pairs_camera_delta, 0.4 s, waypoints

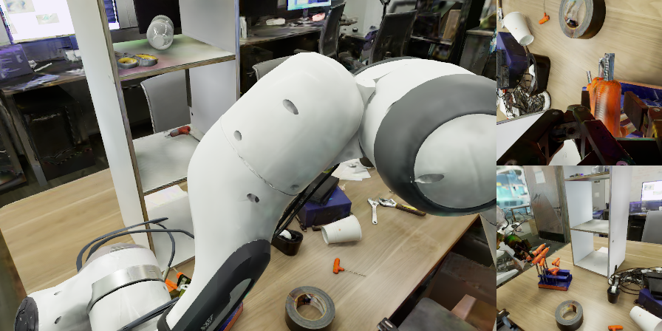R -90 288 682, 51 28 81, -33 94 -11, 35. Camera 836, 0 -85 -53

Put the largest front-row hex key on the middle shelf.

position x=+2 y=-6 z=-2 rotation rx=+0.1 ry=+0.2 rz=-0.2 grip=-35
